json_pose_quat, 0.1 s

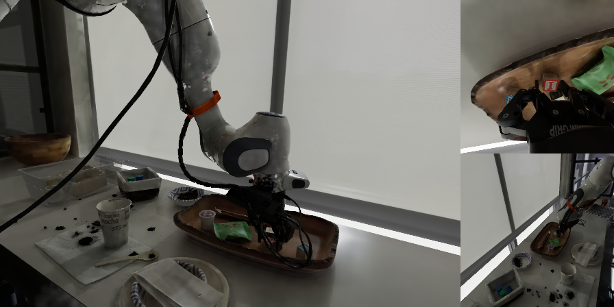R 575 -255 38, 13 -1 -99, 23 97 1, 54. Camera -5 -461 419, 84 49 -23, 51 -86 3
{"arm": {"position": [0.575, -0.255, 0.038], "rotation": [0.063, 0.115, 0.991, 0.000], "gripper": 0.054}}

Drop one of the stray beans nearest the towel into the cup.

{"arm": {"position": [0.573, -0.253, 0.040], "rotation": [0.060, 0.116, 0.992, 0.001]}}
